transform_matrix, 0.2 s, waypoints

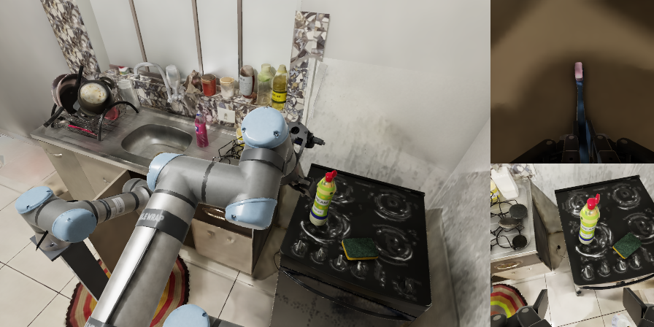R 369 -416 1098, 49 1 -87, 1 -100 -1, 87. L 601 405 17, 26 33 -91, 78 -63 0, 13. Camera -116 -616 1628, 62 43 -66, 57 -82 0
right matrix: 0.873 0.006 0.488 0.369 0.000 -1.000 0.013 -0.416 0.488 -0.012 -0.873 1.098; gripper: 0.087
left matrix: 0.573 0.776 0.265 0.601 0.701 -0.631 0.333 0.405 0.425 -0.005 -0.905 0.017; gripper: 0.013

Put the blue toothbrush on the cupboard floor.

left matrix: 0.572 0.776 0.268 0.602 0.700 -0.631 0.335 0.406 0.429 -0.004 -0.903 0.021; gripper: 0.040
